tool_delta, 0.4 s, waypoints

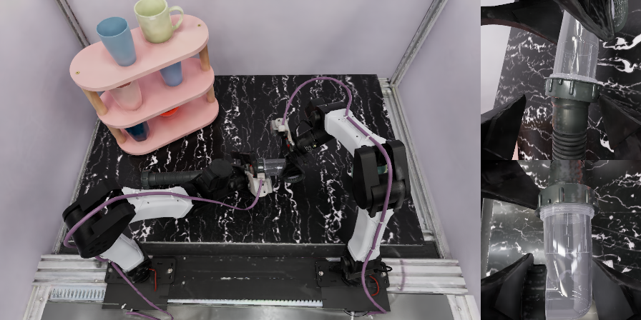R 101 843 458, -80 57 -21, -6 28 96, 64. L 23 828 451, 78 32 53, 20 68 -70, 87. Camera 953, -2 87 50, 100 3 0

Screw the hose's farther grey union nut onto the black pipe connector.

R462518520510524505459 L535465444498499499499
